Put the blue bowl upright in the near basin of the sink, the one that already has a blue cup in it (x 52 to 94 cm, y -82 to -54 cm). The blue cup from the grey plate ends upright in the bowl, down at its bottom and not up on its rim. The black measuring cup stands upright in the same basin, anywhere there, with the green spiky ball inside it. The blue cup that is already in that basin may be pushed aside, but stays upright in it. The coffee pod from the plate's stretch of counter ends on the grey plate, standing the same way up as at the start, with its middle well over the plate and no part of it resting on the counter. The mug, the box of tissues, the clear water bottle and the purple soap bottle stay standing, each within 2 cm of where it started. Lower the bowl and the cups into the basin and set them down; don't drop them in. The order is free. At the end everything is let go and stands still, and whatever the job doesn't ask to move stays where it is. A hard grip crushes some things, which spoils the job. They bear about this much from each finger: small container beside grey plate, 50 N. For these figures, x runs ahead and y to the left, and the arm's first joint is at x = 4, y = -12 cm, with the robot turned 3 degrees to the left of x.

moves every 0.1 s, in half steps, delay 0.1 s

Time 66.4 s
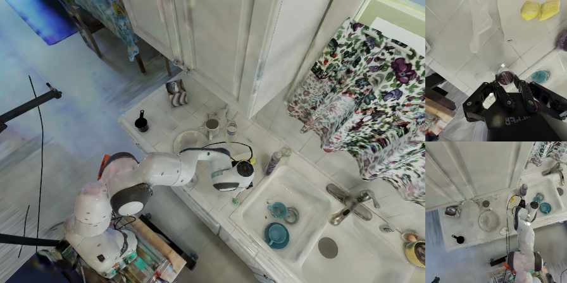C563 R536793331501600502600499507044e433671304

R487478493
R488486491493500502490
R488488491493500502490
R488488491493500502490
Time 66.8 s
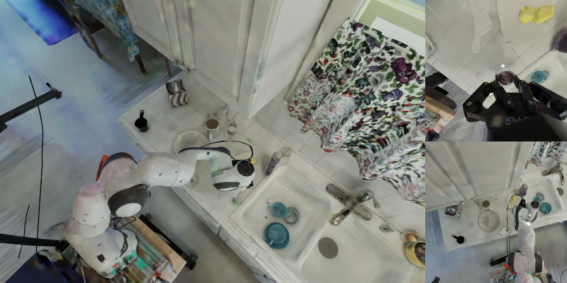C563 R536790331500600502600500508044e432670303

R491490494
R493490496
R497494497
R497496497
